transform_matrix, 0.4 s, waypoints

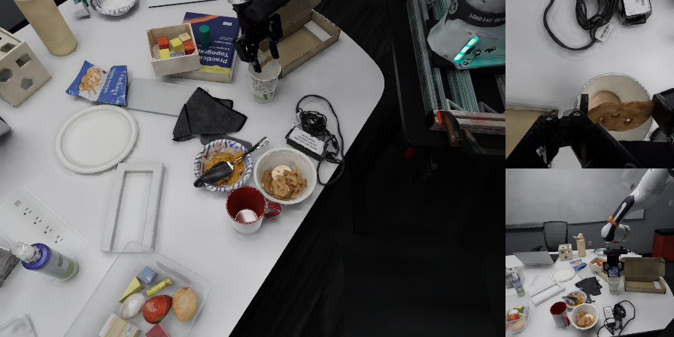R 495 113 141, -33 26 -91, 63 78 -1, 64. Camera 479 749 785, 3 -45 -89, -100 -9 1
matrix: -0.706 0.627 -0.329 0.495 0.571 0.779 0.259 0.113 0.419 -0.005 -0.908 0.141; gripper: 0.064

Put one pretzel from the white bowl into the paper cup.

matrix: -0.703 0.631 -0.328 0.493 0.576 0.775 0.259 0.115 0.418 -0.007 -0.909 0.144; gripper: 0.063
